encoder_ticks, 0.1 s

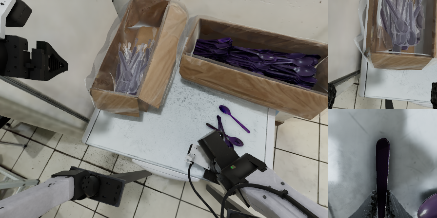R joints 45 89 31 -24 -1 -35, 163 -108 22, 9 10 -99, 98 -18 7, 12. L joints 13 76 98 -84 5 10, 270 322 361, 46 2 -89, 4 -100 -1, 94. Camera 131 -10 613, 31 18 -93, 22 -97 -11
2560,3066,2406,1773,2038,1647,12,2198,2916,3160,1090,2108,2160,94

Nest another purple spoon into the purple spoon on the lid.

2560,3066,2406,1773,2038,1647,27,2198,2916,3160,1090,2108,2160,94
